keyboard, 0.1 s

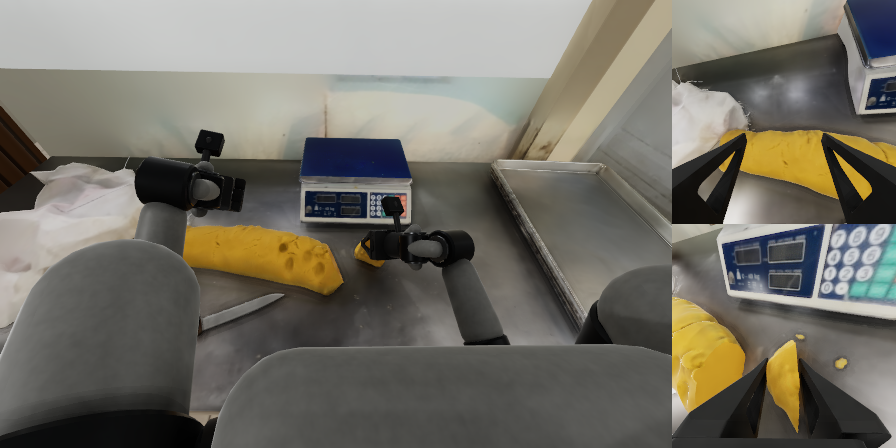R 98 533 438, -46 67 59, 89 32 33, 36. L -257 390 463, -14 67 73, 98 21 -1, 89. Base. Camera 578, 1 73 69, 100 -2 0

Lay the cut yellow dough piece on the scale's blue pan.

R> r2 x2
